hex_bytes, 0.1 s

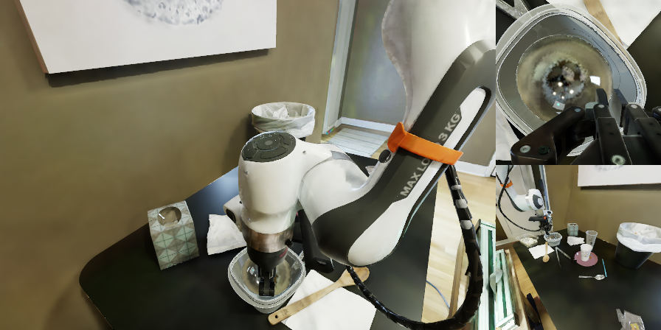R 24 462 333, 0 99 15, -8 15 -99, 12. Camera 568, -2 47 88, 100 4 0

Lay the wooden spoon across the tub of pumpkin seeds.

91079A7CD7CA7F3741DA0
